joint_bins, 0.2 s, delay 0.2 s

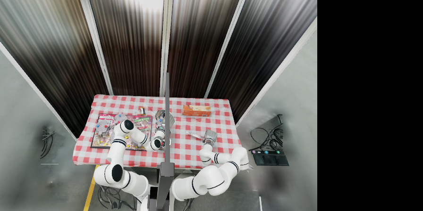R joints 35 -92 21 -93 -16 72 -52, 411 -312 38, 16 44 -88, 94 -35 0, 24, tips -22 99 111, -39 119 135, -35 88 77, -47 85 61, -66 89 51. L joints -87 -102 -19 -88 2 70 101, 469 -3 142, 24 28 -93, 76 -65 0, 96, tips 9 74 136, 22 157 141, 29 86 94, 42 85 73, 60 88 60. Camera -195 20 1352, 56 2 -83, 7 -100 2

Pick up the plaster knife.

138 136 132 118 135 125 119 0 128 128 128 128 128 128 128 128 128 128 128 128 128 128 128 151 143 136 111 155 124 109 255 128 128 128 128 128 128 128 128 128 128 128 128 128 128 128
